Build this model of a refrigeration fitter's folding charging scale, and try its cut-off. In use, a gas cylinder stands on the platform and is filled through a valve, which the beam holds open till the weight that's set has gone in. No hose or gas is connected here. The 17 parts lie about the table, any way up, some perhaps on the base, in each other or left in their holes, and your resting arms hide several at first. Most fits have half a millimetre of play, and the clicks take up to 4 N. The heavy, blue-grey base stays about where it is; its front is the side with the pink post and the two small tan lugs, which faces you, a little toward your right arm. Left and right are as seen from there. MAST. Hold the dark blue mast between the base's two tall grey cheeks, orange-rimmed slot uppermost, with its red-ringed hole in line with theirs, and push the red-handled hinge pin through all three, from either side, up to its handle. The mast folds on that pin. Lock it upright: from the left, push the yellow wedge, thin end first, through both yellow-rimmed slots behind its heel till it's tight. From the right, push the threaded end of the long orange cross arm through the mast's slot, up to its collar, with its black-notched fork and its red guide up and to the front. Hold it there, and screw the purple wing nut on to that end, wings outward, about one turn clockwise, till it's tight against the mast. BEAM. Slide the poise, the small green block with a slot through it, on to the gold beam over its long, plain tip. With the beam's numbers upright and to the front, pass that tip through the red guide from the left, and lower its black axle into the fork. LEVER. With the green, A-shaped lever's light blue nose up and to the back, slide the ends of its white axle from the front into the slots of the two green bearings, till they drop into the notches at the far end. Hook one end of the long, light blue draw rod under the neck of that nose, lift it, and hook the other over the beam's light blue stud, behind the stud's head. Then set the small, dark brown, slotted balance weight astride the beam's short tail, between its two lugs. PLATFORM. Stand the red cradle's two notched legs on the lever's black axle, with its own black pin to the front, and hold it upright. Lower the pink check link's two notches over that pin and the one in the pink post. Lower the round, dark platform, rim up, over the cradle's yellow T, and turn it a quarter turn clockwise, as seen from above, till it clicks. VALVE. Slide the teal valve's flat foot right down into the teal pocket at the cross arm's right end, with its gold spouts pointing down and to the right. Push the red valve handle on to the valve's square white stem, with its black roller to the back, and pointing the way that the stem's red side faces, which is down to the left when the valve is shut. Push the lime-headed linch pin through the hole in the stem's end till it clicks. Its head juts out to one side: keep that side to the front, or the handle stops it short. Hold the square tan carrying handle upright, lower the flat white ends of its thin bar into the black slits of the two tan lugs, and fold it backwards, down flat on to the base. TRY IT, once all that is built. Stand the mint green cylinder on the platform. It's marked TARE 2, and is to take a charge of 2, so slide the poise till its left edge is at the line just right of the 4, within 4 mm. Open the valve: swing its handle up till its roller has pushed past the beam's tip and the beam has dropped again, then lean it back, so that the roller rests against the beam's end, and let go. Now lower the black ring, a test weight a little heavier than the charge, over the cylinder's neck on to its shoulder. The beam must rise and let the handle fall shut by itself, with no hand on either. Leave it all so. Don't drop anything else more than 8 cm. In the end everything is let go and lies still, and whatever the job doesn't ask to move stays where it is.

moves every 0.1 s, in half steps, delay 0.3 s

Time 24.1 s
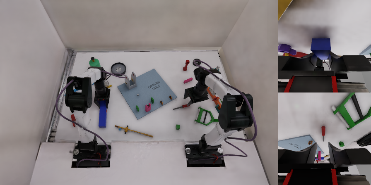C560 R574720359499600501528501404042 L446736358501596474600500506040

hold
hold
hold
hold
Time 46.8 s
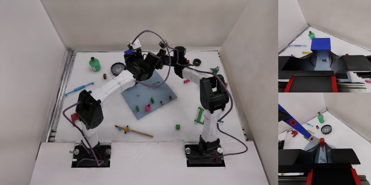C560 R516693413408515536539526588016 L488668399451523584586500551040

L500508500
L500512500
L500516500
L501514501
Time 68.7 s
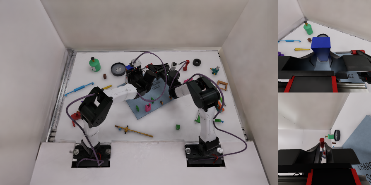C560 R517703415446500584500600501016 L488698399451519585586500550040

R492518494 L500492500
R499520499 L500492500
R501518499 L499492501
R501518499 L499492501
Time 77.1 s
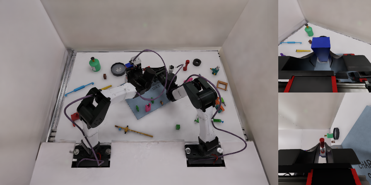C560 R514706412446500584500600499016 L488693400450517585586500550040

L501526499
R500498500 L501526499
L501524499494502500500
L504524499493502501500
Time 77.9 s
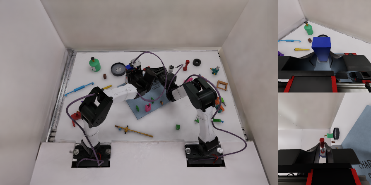C560 R514706412446500584500600499016 L488697400449518584586499552040

L501488499
R499498499 L501490499
L500488500
L500490500
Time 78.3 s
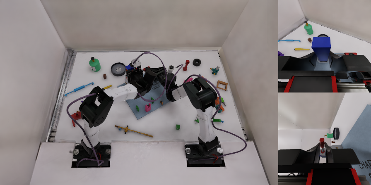C560 R513706412446500584500600499016 L488698400449518584586499552040

L500490500
L500490500
R499498499 L500490500
L499490501
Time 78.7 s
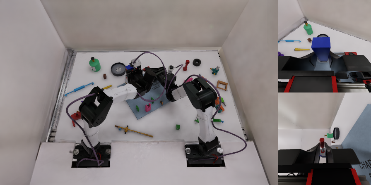C560 R513706412446500584500600499016 L488698400450519585586500550040

L499490501
L499490501
R499500499 L500490500
L500490500
R496502498 L500490500
R496502498 L497490500
L499492501
L499492501
R500502500 L500492500
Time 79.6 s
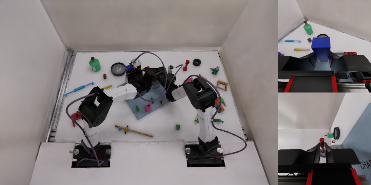C560 R512706411446500584500600500016 L488698400451519585586500550040

L500492500
R499502499 L500492500
L497492500
L497492500
L497492500
R497500500 L499492501
R496500498 L500492500
L499496501
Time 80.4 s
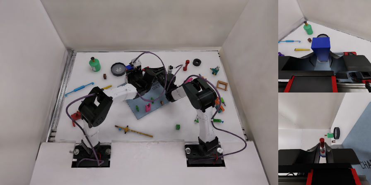C560 R512706411446500584500600500016 L488698400451519585587501550040

R496500498
R496500498
R496500498
R496500498
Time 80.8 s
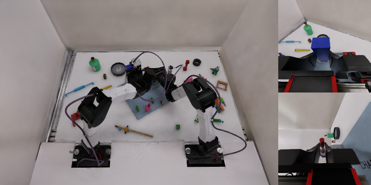C560 R512706411447500585500600500016 L488696400451519585587501549040

R496500498
R496500498
R500500500
L500506500
L501514499
L501514499
R499500499 L501514499
R497500497 L501514499
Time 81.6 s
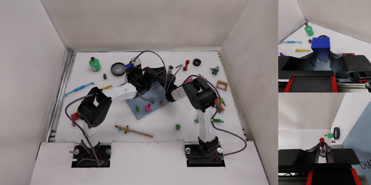C560 R512706411447500585500600500016 L487695400450518585586501551040

R497500497501498499490 L501514499
R496500496 L500512500
R495500494500496500490 L500512500
R493500493 L501512499
R492500491 L501512499
R490500493 L501512499
R495500494 L500512500
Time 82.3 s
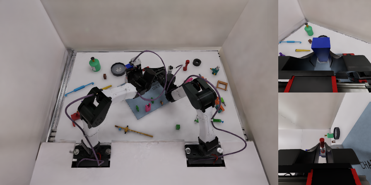C560 R512706411447500585500600500016 L487695400450518585586500551040

R495500494501496499490 L501512499
R493500493 L501512499
R492500491 L501512499
R489500491501494499490 L500512500
R488500490500494500490 L500510500
R486500488501494499490 L501510499
R485500487501492499490 L501510499
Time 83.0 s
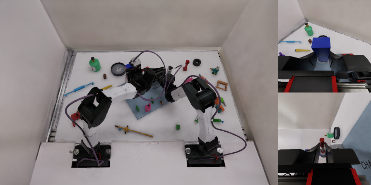C560 R511706411447500585500600500016 L487695400450517585586499551040

R485500487501492499490 L501510499
R485500487501492499490 L500510500
R485500487501492499490 L500510500
R485500487501492499490 L501510499
R486500488501492499490 L501510499
R486500488501494499490 L501510499
R486500488500494500490 L500510500
R486500488500494500490 L501510499
R486500488500494500490 L501510499
R488500490500494500490 L501512499
R488500490500494500490 L500512497
R488500490500494500490 L500512497494500503500
R488500490501494499490 L500512497494502503500
R488500490500494500490 L500512497493502504500
R488500490500494500490 L500512497493502504500
R488500490500494500490 L500514497494502505500
R488500490500494500490 L500512497494502505500
R488500490500494500490 L500512497494502505500
R488500490500494500490 L500512497494500505500
R488500490500494500490 L500512497494500505500
R488500490500494500490 L500512497494502505500
R488500490500494500490 L500512497494502505500
R488500490500494500490 L500512497494500505500
R488500490500494500490 L500512497494500505500
R488500490500494500490 L500514497494502505500
R488500490500494500490 L501514499493502504500
R488500490500494500490 L501514499493502504500
R488500490500494500490 L500516497493502507500
R488500490500494500490 L503516497493502507500
R488500490500494500490 L503518497491502505500
R488500490500494500490 L502518496490502507500
R488500490500494500490 L503520497490502507500
R488500490500494500490 L503520497491502508500
R488500490500494500490 L502522496490504510500
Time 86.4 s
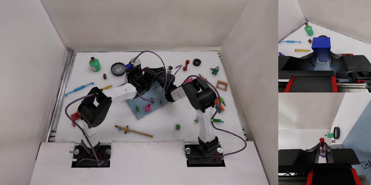C560 R511706411447500585500600500016 L487695400450517585586499551040

R488500490500494500490 L502522496490504510500
R488500490500494500490 L503522497490504510500
R488500490500494500490 L502522496490504510500
R488500490500494500490 L502522496490504510500
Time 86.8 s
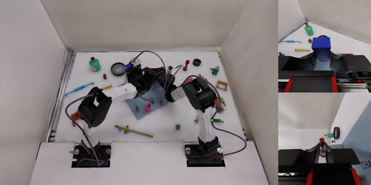C560 R512706411447500585500600500016 L487695400449517585586499551040

R488500490500494500490 L502516496491504508500
R489500491500494500490 L502510496493504507500
R489500491500494500490 L503510497493504507500
R489500491500494500490 L503510497493504507500
R489500491500494500490 L503510497493504507500
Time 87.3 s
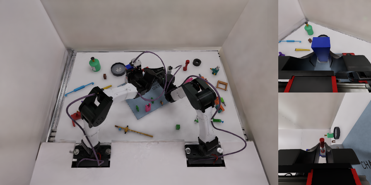C560 R511706411447500585500600500016 L487697400449518584586500551040

R489500491500494500490 L503510497493504507500
R488500490500494500490 L503508497493504507500
R488500490500494500490 L501508499494502505500
R486500488500494500490 L501506499494502503500
R485500490500494500490 L501504499494502503500
R483500488500494500490 L501504499
R483500488500494500490 L501502499496502501500
R482500487500494500490 L501500499
R481500485500494500490
R481500485500494500490 L500498500499502501500
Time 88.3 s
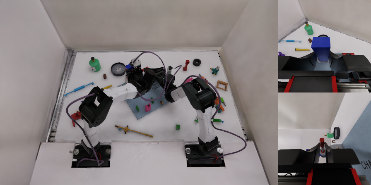C560 R511706411447500585500600500016 L487697400449518584586500552040

R478500485500494500490
R476500484500492500490 L500496500
R476500484500492500490 L499496499499502499500
R476500484500492500490 L499496499
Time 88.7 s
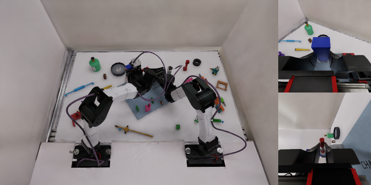C560 R511706410448500585500600500016 L487697400449518584586500552040

R476500484500492500490 L499496499
R476500484500492500490 L500496500
R476500484500492500490 L500494500
R476500484500492500490 L500494500
R476500484500492500490 L500494500
R476500484500492500490 L500494500
R476500484500492500490 L500494500
R475500482500490500490 L500494500
R474500481500490500490 L500494500
R474500481500488500490 L499494499
R472500479500488500490 L500494500
R472500479500488500490 L500494500
R471500478500486500490 L499494499
R471500478500486500490 L500494500
R471500478500486500490 L499494499
R471500478500486500490 L499494499
R471500478500486500490 L499494499
R471500478500486500490 L500494500
R471500478500486500490 L500494500
R471500478500486500490 L500494500
R471500478500486500490 L500494500
R471500478500486500490 L499494499
R471500478500486500490 L499494499
R471500478500486500490 L499492499
R471500478500486500490 L499490499
R471500478500486500490 L499488499501500499500
R471500478500486500490 L499488499
R471500478500486500490 L500486500
R471500478500486500490 L501486499
R471500478500486500490 L501486499
R471500478500486500490 L501486499
R471500478500486500490 L501486499
R471500478500486500490 L501486499
R471500478500486500490 L501486499
R471500478500486500490 L501486499
R471500478500486500490 L501486499
R471500478500486500490 L501486499
R471500478500486500490 L501480499504498496500
R471500478500486500490 L500476500506498495500
R471500478500486500490 L500472500507498496500
R471500478500486500490 L501468499509498495500
R471500478500486500490 L501464499510496493500
R471500478500486500490 L500462500510496493500
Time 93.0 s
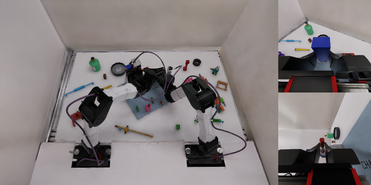C560 R511706410448500585500600500016 L487697400449518584586499552040

R471500478500486500490 L501462499510496493500
R471500478500486500490 L501462499510496493500
R471500478500486500490 L500462500510496493500
R471500478500486500490 L500462500510496493500
R471500478500486500490 L501462499510496493500
R471500478500486500490 L500462500510496493500
R471500478500486500490 L500464500509496495500
R471500478500486500490 L500464500509496495500
R471500478500486500490 L501460501510496493500
R471500478500486500490 L503456503514498492500
R471500478500486500490 L503452503514498492500
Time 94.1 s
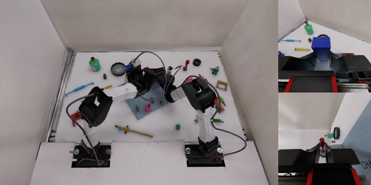C560 R511706410448500585500600500016 L488697400449519584585499552040

R471500478500486500490 L504448504516498491500
R471500478500486500490 L505444506517496489500
R472500479500486500490 L508440506519498488500
R474500478500486500490 L507436507520498486500
R475500479500486500490 L508434509520498484500
R475500479500486500490 L510430510522498482500
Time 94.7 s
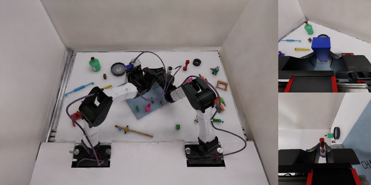C560 R511706410448500585500600500016 L488697399449519584585499552040

R478500482500488500490 L510428510523498481500
R493502493499492499490 L511424512525498480500
L512420513526498478500
L512416513526498478500
